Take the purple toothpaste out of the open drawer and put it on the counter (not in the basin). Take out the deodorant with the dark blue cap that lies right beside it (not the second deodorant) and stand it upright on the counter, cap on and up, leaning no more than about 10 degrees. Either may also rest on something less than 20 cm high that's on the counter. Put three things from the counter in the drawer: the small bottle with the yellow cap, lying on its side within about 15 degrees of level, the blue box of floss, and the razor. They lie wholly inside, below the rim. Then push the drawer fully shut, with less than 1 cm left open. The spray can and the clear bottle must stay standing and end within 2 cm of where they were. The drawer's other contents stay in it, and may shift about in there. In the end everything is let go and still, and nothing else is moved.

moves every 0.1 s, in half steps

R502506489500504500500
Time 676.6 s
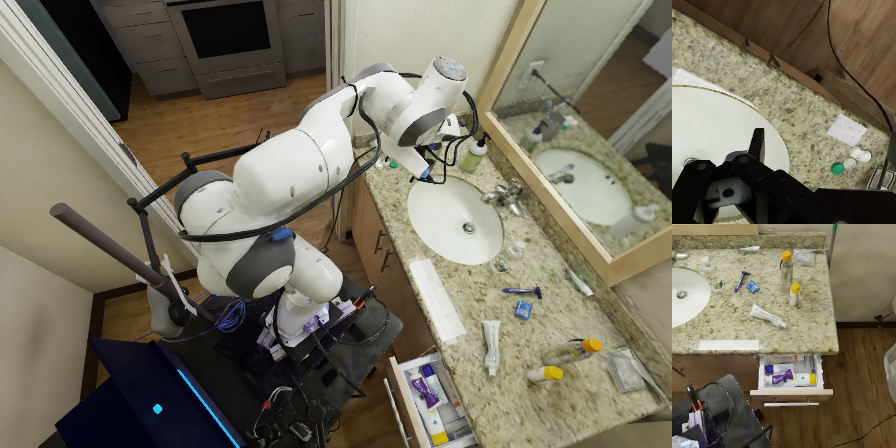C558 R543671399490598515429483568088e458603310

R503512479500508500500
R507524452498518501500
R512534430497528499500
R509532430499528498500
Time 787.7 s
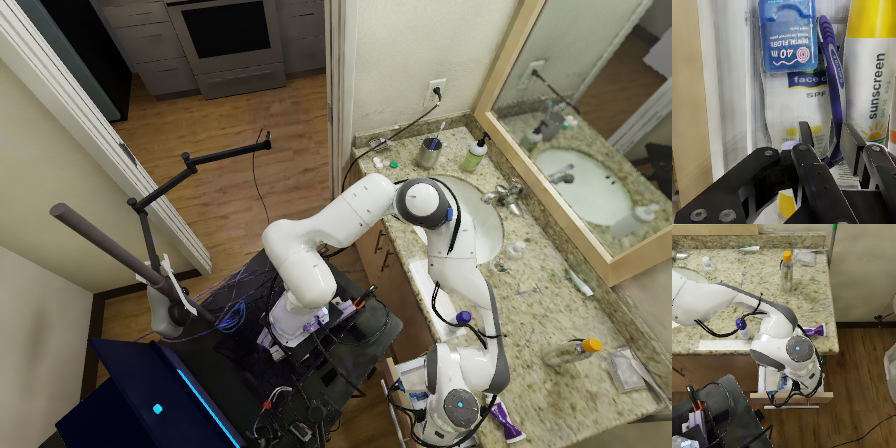C558 R568771254509600503596491527028e546652359

R493458497498500501500
R487436499499502503500
R465416497500504504485
R448404498500508507485
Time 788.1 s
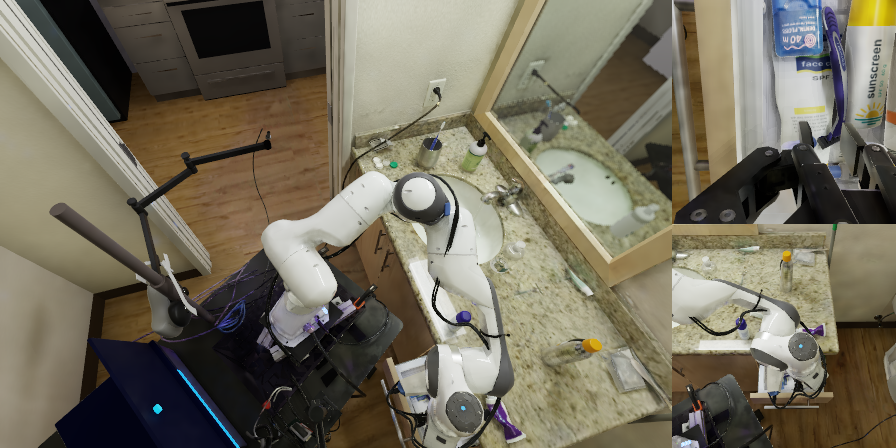C558 R565763252508600502596492527021e545649359

R429422493500510507472
R419444493500512507485
R419464493500512507487
R416488488499510510500
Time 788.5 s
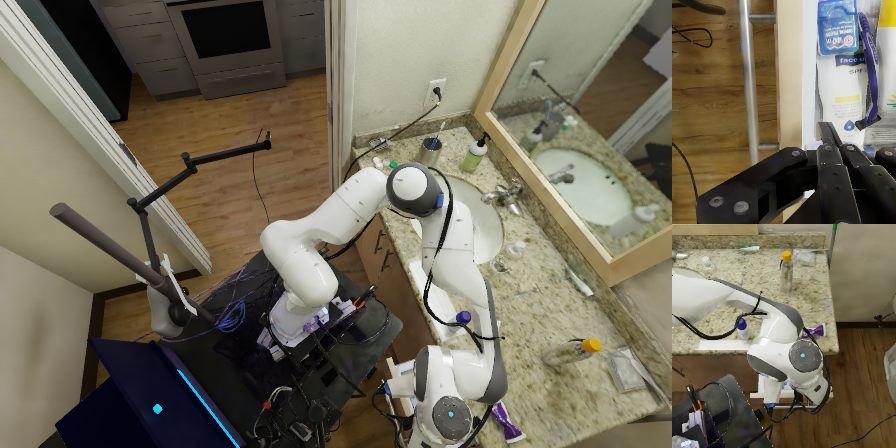C558 R553754249506600502598494521000e542644360

R418502484498508508500
R419512478497506509500
R423530473497506509500
R429546467495506510500
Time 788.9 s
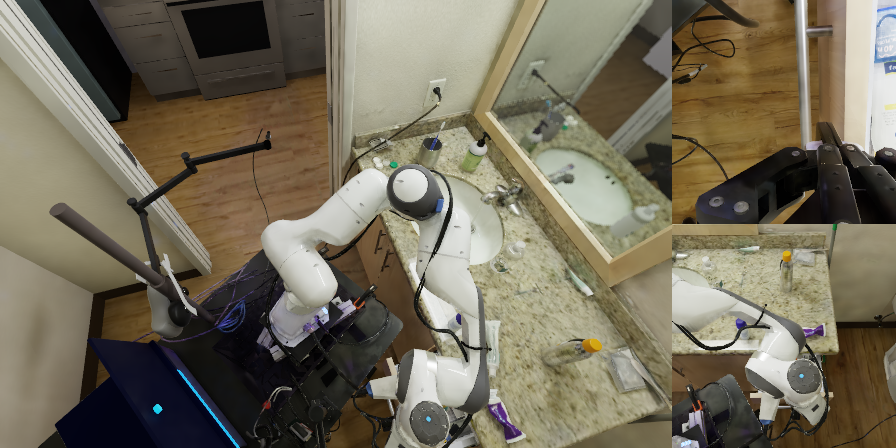C558 R540757249502600503599497517000e543644357

R442554466493506512500
R461570468492506510500
R473582470489508509500
R486568471489504509500
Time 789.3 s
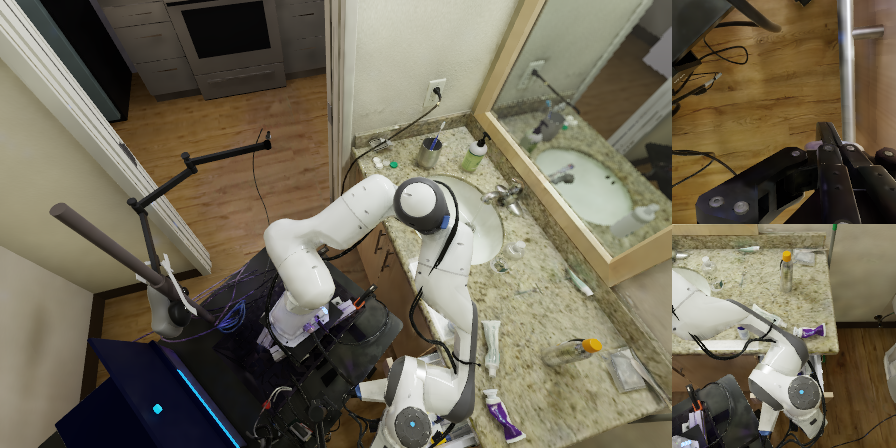C558 R533766248500600504599499512000e545646352

R503562475490504507500
R520556473491502504500
R540544477491500497500
R551536479492498491500
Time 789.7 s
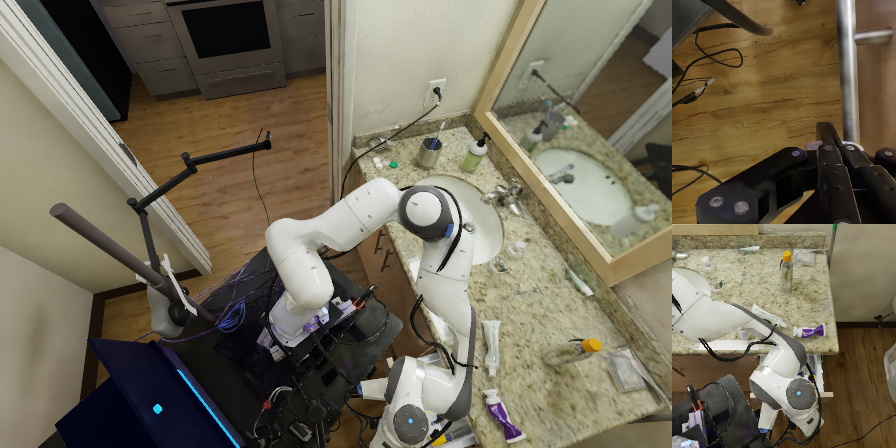C558 R535773249502600504599497511000e547649350

R563526483494494483500
R576522489498492475500
R585522495499488469500
R591520501502488463500
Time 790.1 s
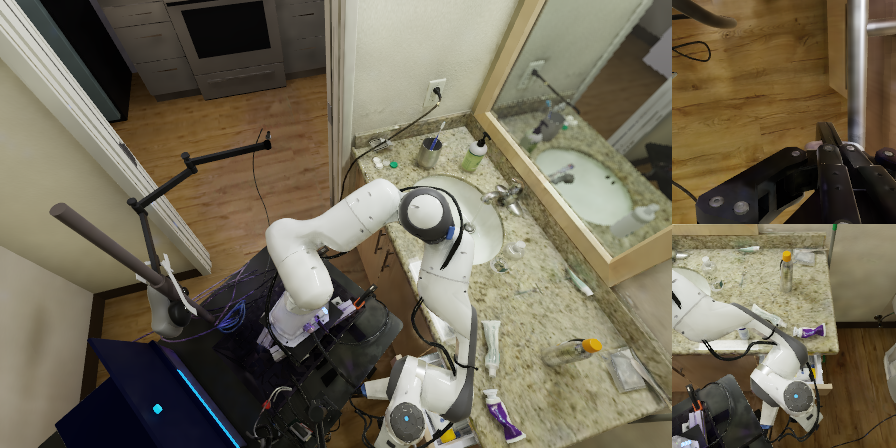C558 R544776250514599503598486515000e548649349

R596516505504488459500
R598512508507488455500
R599506510508490454500
R600504511508492454500
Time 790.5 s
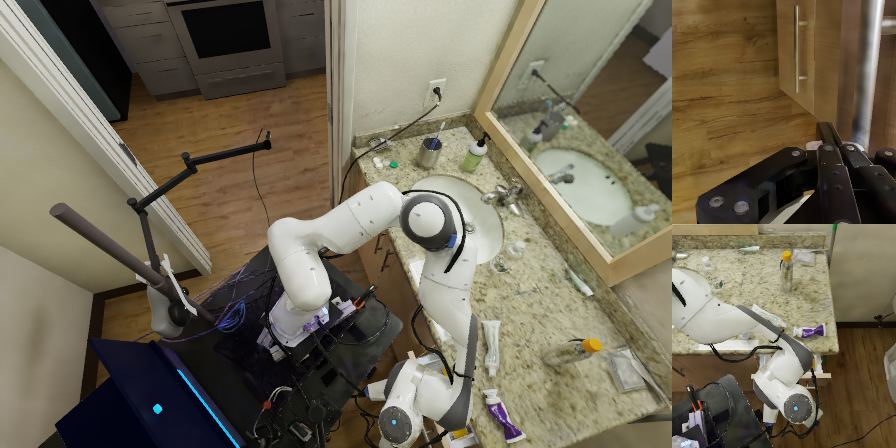C558 R556778252533594508592466520000e548648345

R601502513510492453500
R601500513510494453500
R604500514510494453500
R613496517511494450500
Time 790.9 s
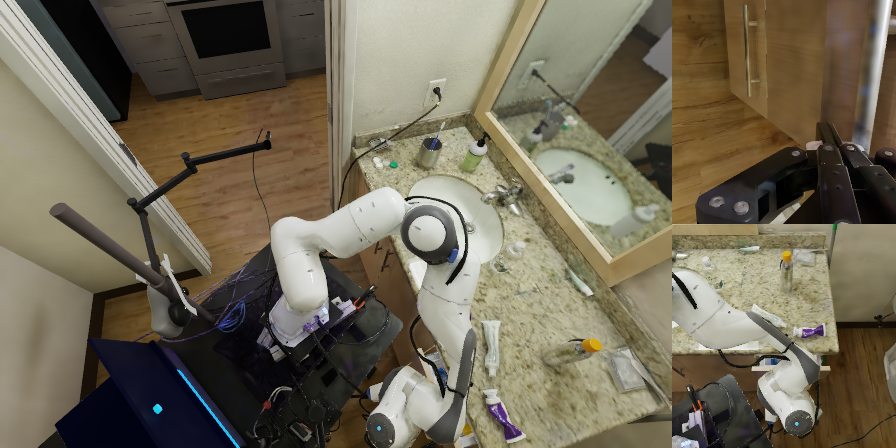C558 R564779254550585513583448521000e548646337

R620494520511494455500
R618490521510496460500
R601488516508498469500
R588488515505498478500
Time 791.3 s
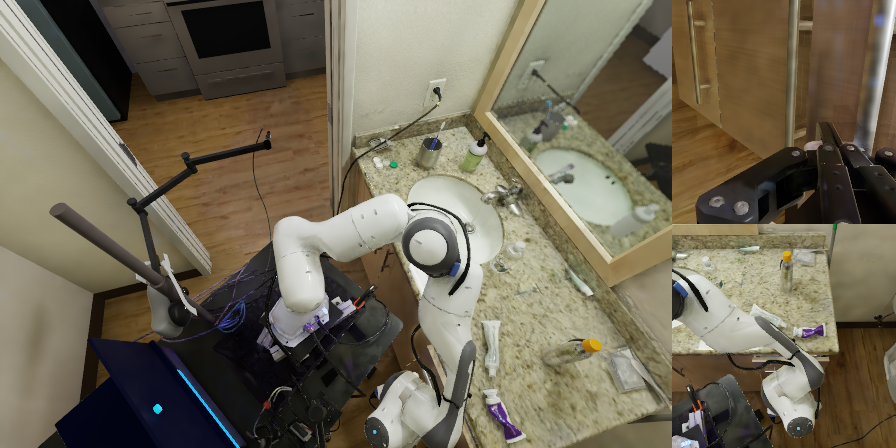C558 R576779257563575518573434520000e548647332

R572488508504500483500
R556492506501500487500
R537498505502502492500
R522508505501502494500
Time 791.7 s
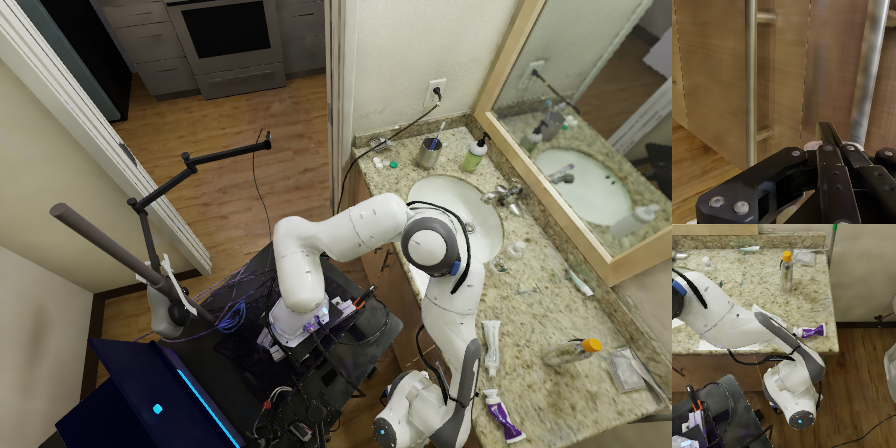C558 R584776258568571520568430521000e548646332

R518514505
R520516506
R523516506502502496500
R526514507
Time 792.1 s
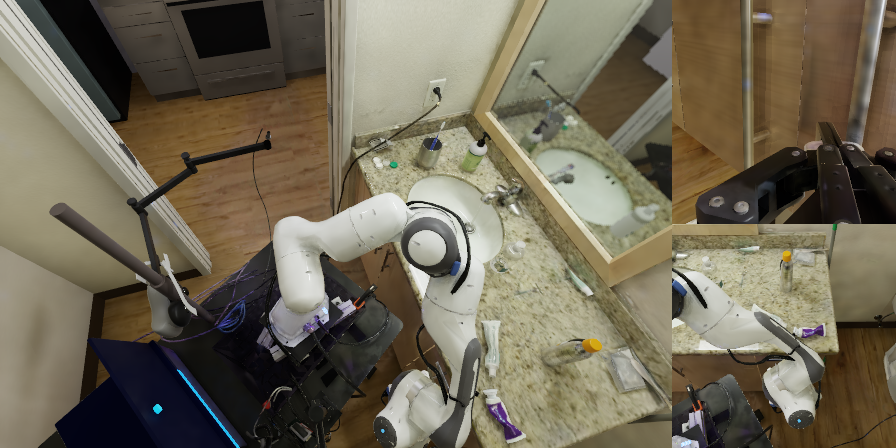C558 R585776259568571519568429520000e548646332

R528512506
R527512504
R527510504
R525510503
R525510503
R525510503
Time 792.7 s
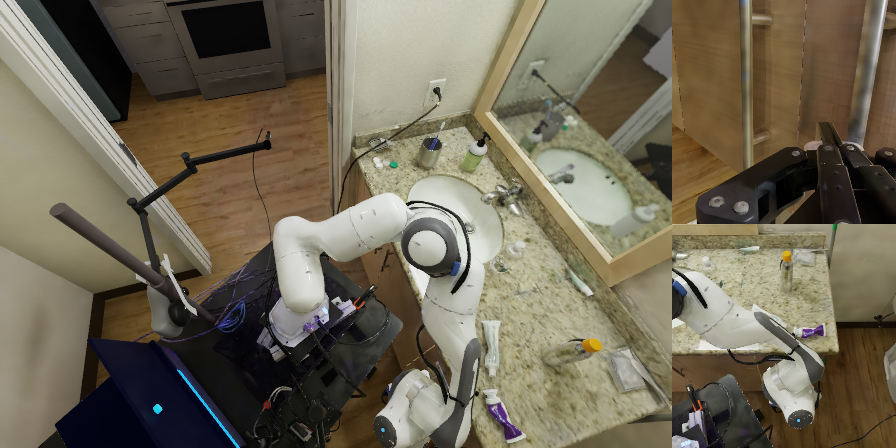C558 R585777259568570519568429520000e548646332

R525510503
R524508504
R523506502
R522506500
R522506500
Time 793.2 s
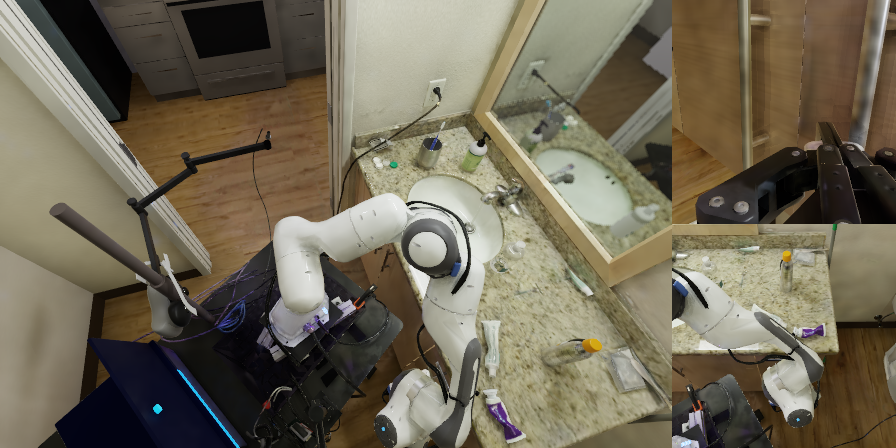C558 R586777259568570519568429519000e548646332

R520504501
R512502497
R504500495
R481498489499500503514
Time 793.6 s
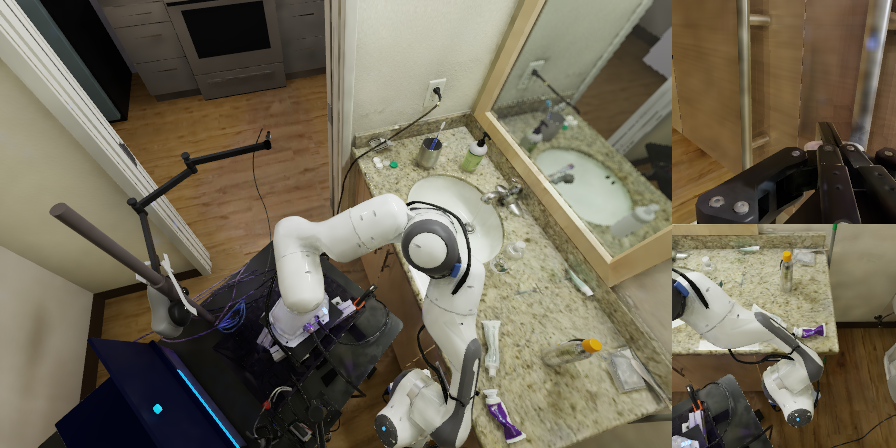C558 R586778259569570519567429519000e548646331

R459496484499500506510
R430494476497500514540
R419484474495498518540
R407486477494498523540
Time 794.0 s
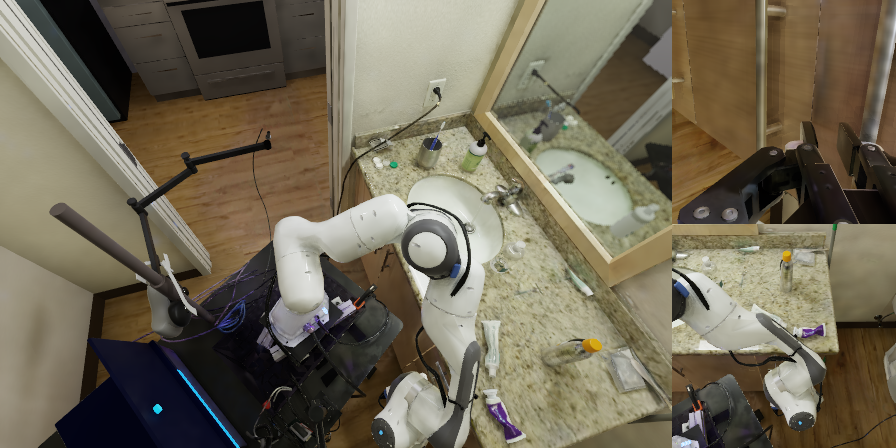C558 R581777255566573517570432521029e548646331

R408488486495500525540
R414494496497500525540
R421498503497500525539
R429500505499502524527
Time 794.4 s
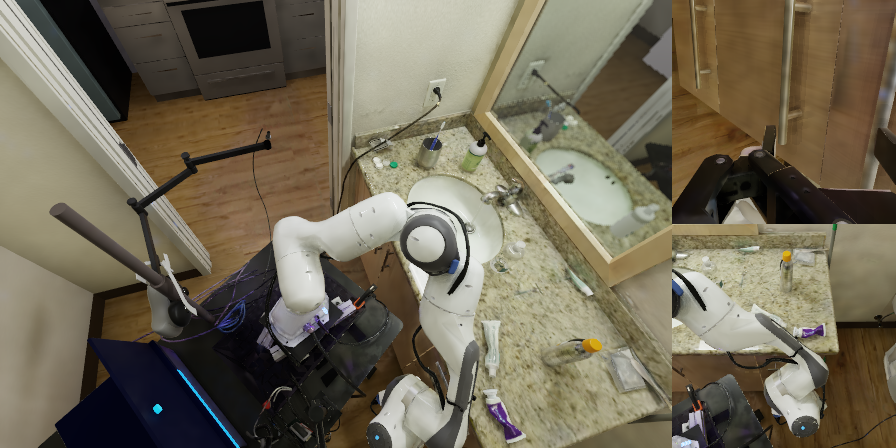C558 R574775252561578516574437523080e547645332

R434500505500502522514
R438500504500502522500
R440500503500502519500
R442498502500504519500
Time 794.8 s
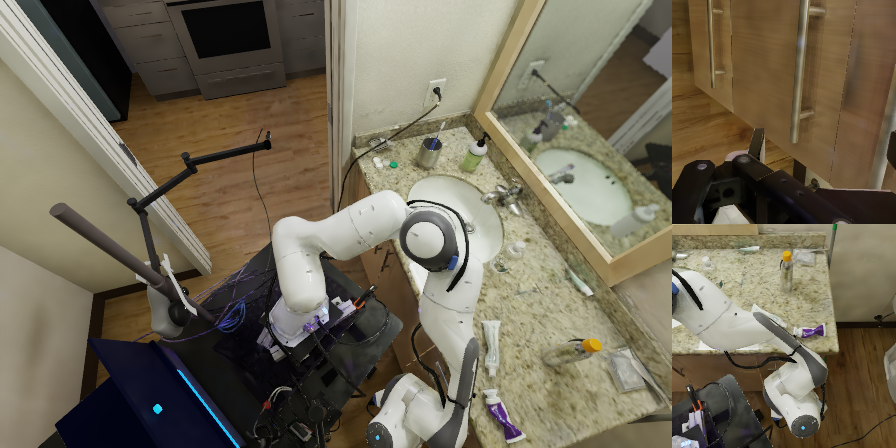C558 R571774252558580515577440524088e547645334

R442498502500504519500
R446500504500504519500
R451500505501502516500
R457502507500502514500
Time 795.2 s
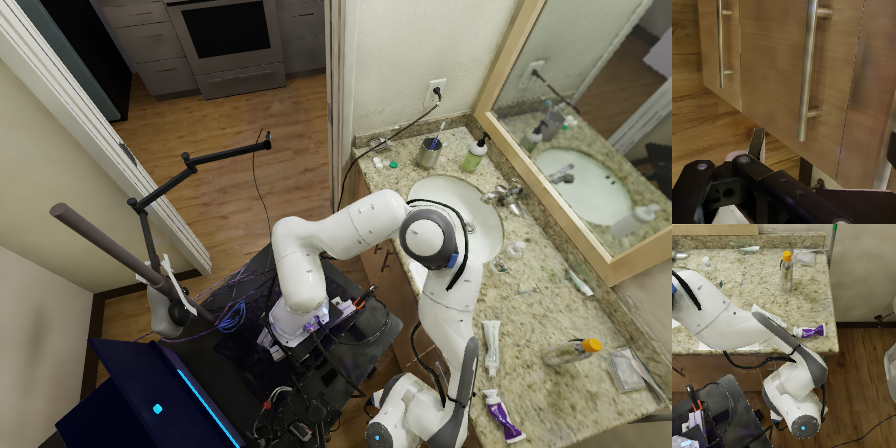C558 R569774252556582515578443524088e547644334

R458502505501502513500
R458502505501504513500
R458502505501504513500
R467500505499502510500
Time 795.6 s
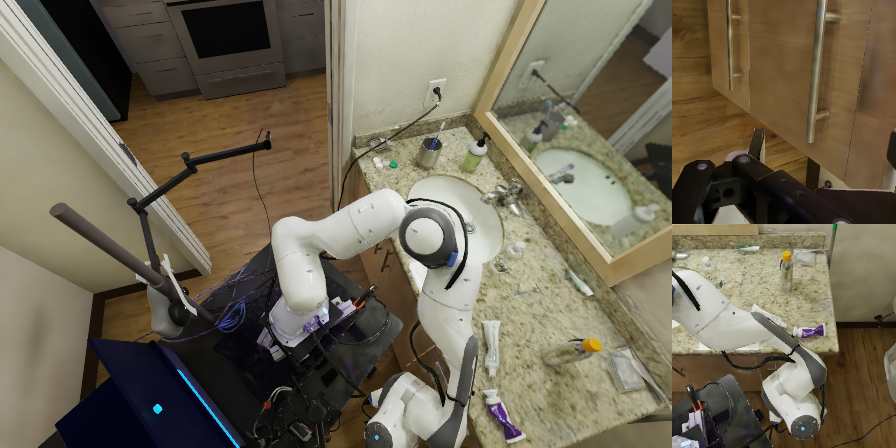C558 R565774252553584515580445523088e547644335

R479500504500502507500
R491500504
hold
hold
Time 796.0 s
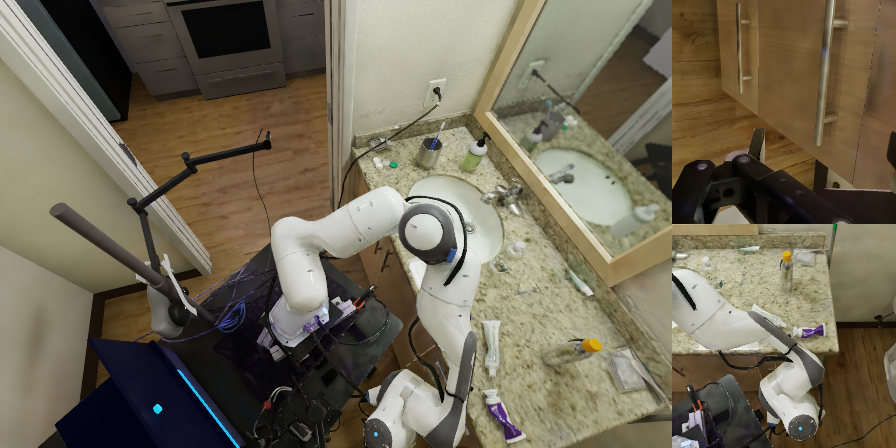C558 R563774253551585514582447523088e547644337

R502500496
R501500494
R502502496
R502502496
R502502496
R502502496
hold
hold
R502502496
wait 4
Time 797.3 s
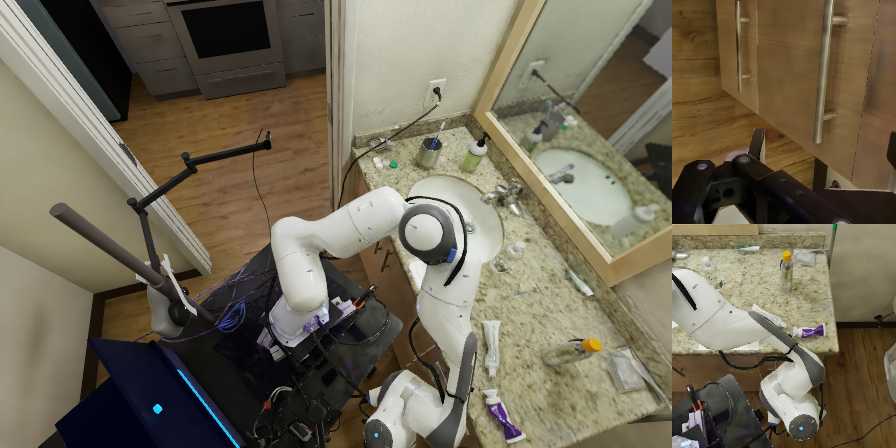C558 R564774252551585514582447523088e547644336

hold
R499504503
R499504503
R499504503
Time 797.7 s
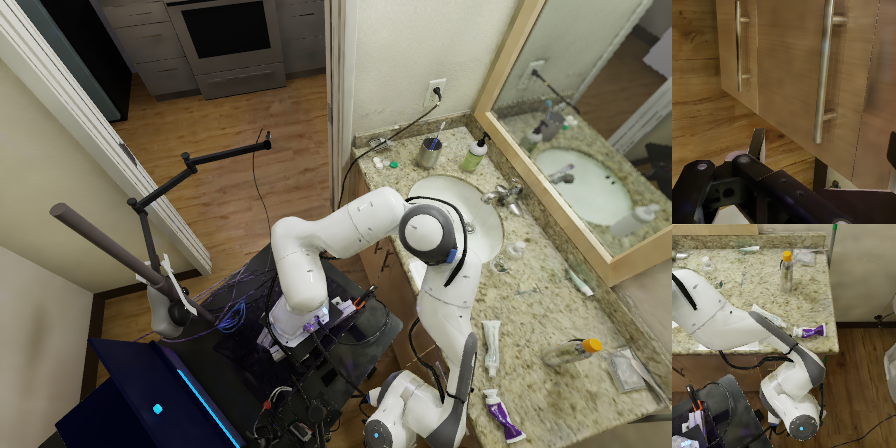C558 R564774252551585514582447523088e547644336

hold
hold
hold
hold
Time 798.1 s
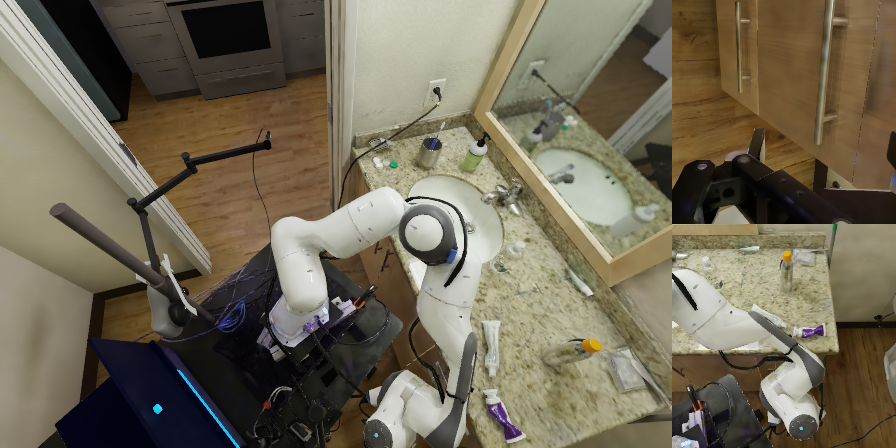C558 R564774252551585514582447523088e547644336

hold
hold
hold
hold
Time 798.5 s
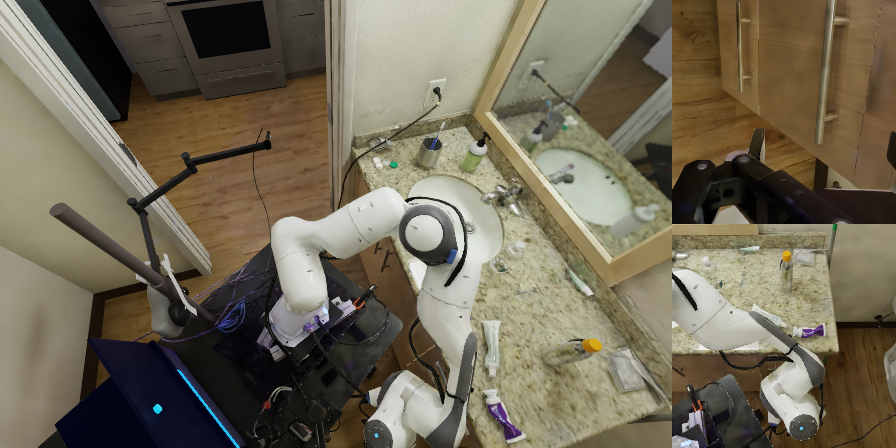C558 R564774252551585514582447523088e547644336

done
